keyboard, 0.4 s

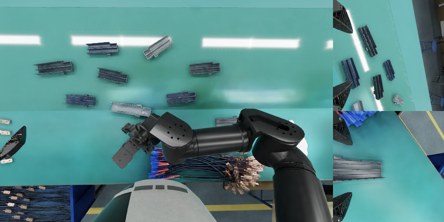R -124 683 -165, -35 87 -35, -71 0 70, 92. L -471 501 -48, 29 60 75, 93 2 -38, 92. Camera 725, 2 100 -5, 100 -2 0

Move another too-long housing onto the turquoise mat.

R> f1
